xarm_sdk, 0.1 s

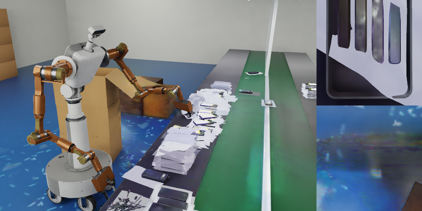R 572 -437 -216, 42 0 -91, 2 -100 1, 84. L 802 427 25, 16 38 -91, 93 -37 1, 84. Base. Camera 1370 -1679 896, -34 88 -34, 93 36 0
right.set_servo_cartesian([571.8, -436.8, -216.0, 179.2, -25.0, 1.6])
right.set_gripper_position(850)
left.set_servo_cartesian([802.3, 427.0, 25.3, 179.5, -24.7, 68.2])
left.set_gripper_position(849)
base.move(0.0, 0.0, 0.0)

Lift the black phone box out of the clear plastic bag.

right.set_servo_cartesian([571.8, -436.8, -216.0, 179.1, -25.0, 1.7])
right.set_gripper_position(839)
left.set_servo_cartesian([803.1, 426.9, 17.1, 179.4, -24.7, 68.5])
left.set_gripper_position(465)
